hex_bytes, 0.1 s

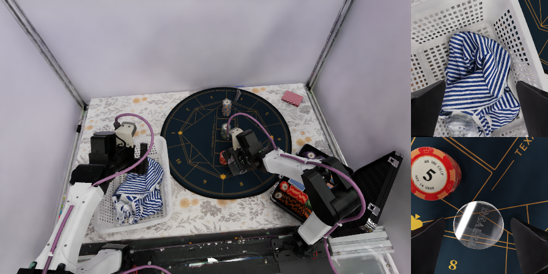R 116 902 446, -30 83 48, 86 1 51, 81. L -265 745 384, 16 71 69, 98 -3 -19, 88. Camera 930, -2 84 54, 100 2 0

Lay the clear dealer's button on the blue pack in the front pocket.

8087FB7FC800800800100800800800800800800000
